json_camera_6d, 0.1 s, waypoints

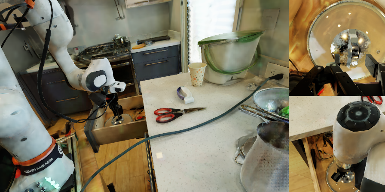R -156 117 825, 16 86 49, -63 -29 72, 45. Camera 373, -16 -86 -49
{"arm": {"position": [-0.156, 0.117, 0.825], "rotation": [-0.760, 0.423, -0.493, -0.630, -0.295, 0.718], "gripper": 0.045}}

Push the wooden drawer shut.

{"arm": {"position": [-0.157, 0.117, 0.823], "rotation": [-0.761, 0.418, -0.496, -0.630, -0.290, 0.720], "gripper": 0.045}}
